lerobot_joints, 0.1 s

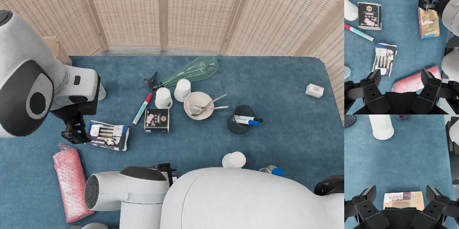R joints 5 9 57 -149 -32 118 123, 195 -14 78, 11 -58 -81, -98 -17 0, 85. L joints -1 -35 2 -151 -6 109 42, 327 230 287, -11 -12 -99, -99 -9 12, 70. Camera 148 10 848, 37 0 -93, 5 -100 1
{"right_j1.pos": 5.0, "right_j2.pos": 8.9, "right_j3.pos": 57.4, "right_j4.pos": -149.1, "right_j5.pos": -31.7, "right_j6.pos": 118.0, "right_j7.pos": 123.5, "right_grip.pos": 100, "left_j1.pos": -1.2, "left_j2.pos": -35.2, "left_j3.pos": 1.6, "left_j4.pos": -150.8, "left_j5.pos": -5.9, "left_j6.pos": 109.1, "left_j7.pos": 41.9, "left_grip.pos": 82}

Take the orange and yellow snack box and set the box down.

{"right_j1.pos": 6.4, "right_j2.pos": 10.3, "right_j3.pos": 57.4, "right_j4.pos": -148.2, "right_j5.pos": -33.0, "right_j6.pos": 117.5, "right_j7.pos": 124.4, "right_grip.pos": 100, "left_j1.pos": -1.2, "left_j2.pos": -35.2, "left_j3.pos": 1.6, "left_j4.pos": -150.8, "left_j5.pos": -5.9, "left_j6.pos": 109.1, "left_j7.pos": 41.9, "left_grip.pos": 82}
